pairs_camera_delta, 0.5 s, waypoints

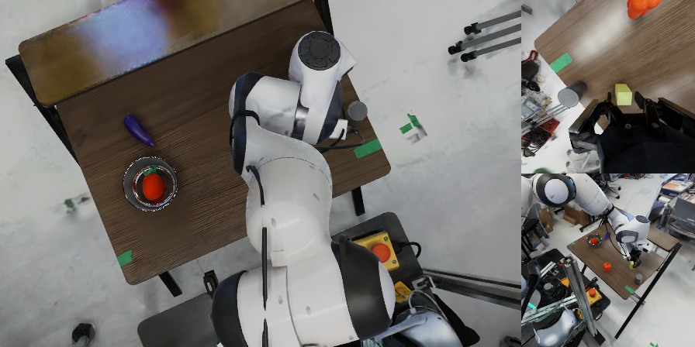R 94 -148 1295, 0 13 99, -99 -10 1, 56. Camera 1317, 0 -13 -99

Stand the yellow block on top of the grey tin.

position x=-1 y=+1 z=+11 rotation rx=+0.1 ry=-0.1 rz=-0.2 grip=+1
